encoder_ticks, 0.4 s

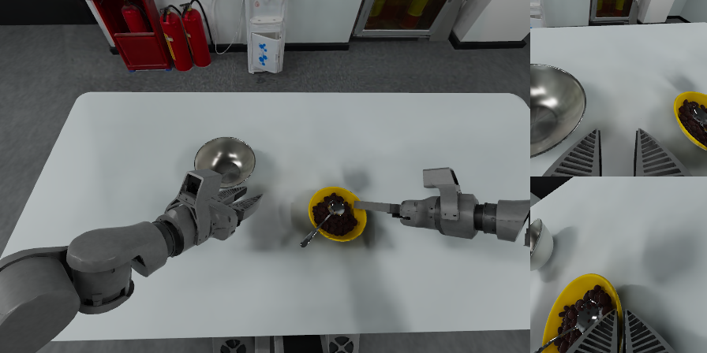R joints -64 -60 -25 -93 98 -57 2, 545 -174 38, 39 63 -67, 20 -77 -61, 5. L joints 77 59 13 -123 -82 52 10, 548 114 104, 57 -52 -64, -52 -83 22, 39. Camera 303 98 642, 48 -3 -88, -3 -100 2
1316,1365,1762,989,3166,1397,2067,5,2920,2723,2197,654,1121,2639,2161,39

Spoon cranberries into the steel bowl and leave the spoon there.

1316,1365,1762,989,3166,1397,2067,0,3016,2724,2245,476,1236,2579,2229,40
